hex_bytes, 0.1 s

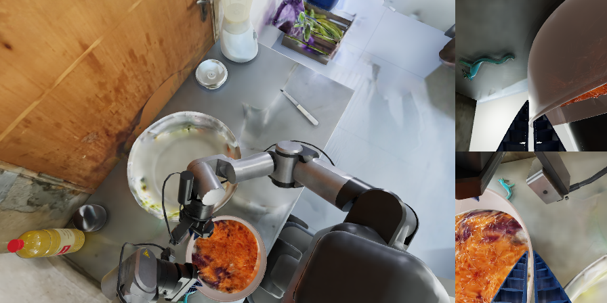R -114 854 -27, -19 81 -55, -84 16 52, 6. L -91 854 -179, 48 83 -27, 69 -17 70, 5. Camera 965, 0 95 31, 100 0 0

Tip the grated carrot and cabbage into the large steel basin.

8267F87CB800800800FFF7DD80B7C9800800800FFF
